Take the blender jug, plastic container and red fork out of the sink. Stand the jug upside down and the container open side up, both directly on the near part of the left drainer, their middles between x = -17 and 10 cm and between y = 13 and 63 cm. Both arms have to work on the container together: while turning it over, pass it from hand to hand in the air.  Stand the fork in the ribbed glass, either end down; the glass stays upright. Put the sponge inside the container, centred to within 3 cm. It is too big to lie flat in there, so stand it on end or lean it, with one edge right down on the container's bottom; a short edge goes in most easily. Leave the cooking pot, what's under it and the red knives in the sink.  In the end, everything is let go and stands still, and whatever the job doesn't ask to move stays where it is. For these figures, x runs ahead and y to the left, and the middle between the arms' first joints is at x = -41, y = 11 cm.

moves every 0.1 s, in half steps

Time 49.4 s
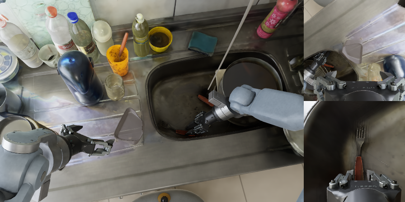C571 R532776306442578478519539590032e618649280 L460681286528588538409512539103e420585174

R500504496 Le516490500
R500504496 Le516490500
R500504496
R502504496
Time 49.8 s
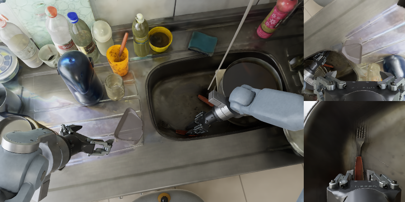C571 R532776306442578478519539590032e618649280 L460681286528588538409512539103e421584174

R502504496
R500504496
R500504496
R502504496
R502504496
R502504496
R502504496
R502504496
R502504496500500500469
R502504496500500500469
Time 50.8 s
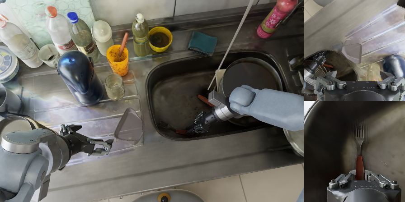C571 R533776306442578478519539590020e618649280 L460681286527588538409512539103e421584173

R500500498500500500479
R500500498500500500482
R500500498500500500482
R500500498500500500482
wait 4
R498488502
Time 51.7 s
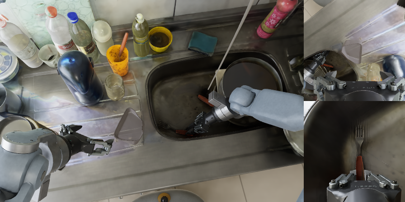C571 R532776306442578478519539590019e618649280 L460681286527588538409512539103e421584173

R494476503500498500490
R488450515506492503490
R487428523509488505490
R492404531513484506490
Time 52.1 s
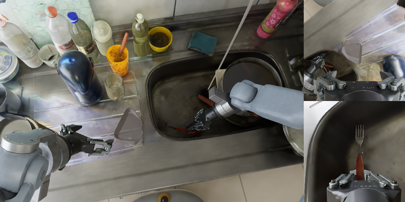C571 R532769307443579477514537592019e619645279 L460681286527588538409512539103e421584173

R496390536515482508490
R495382540519480508490
R497380540521480508490
R488378537523484511490e532468463
